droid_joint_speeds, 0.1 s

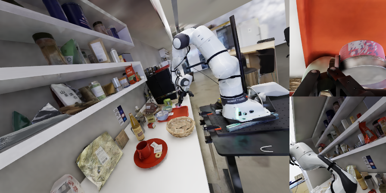R joints -26 22 -20 -138 93 147 -136, 383 -336 89, 56 8 -83, -10 99 3, 65. Camera 237 763 547, 41 -89 -20, -88 -32 -36

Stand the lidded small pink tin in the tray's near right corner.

[-0.04, 0.06, 0.01, 0.00, 0.19, -0.03, -0.19, 0.71]
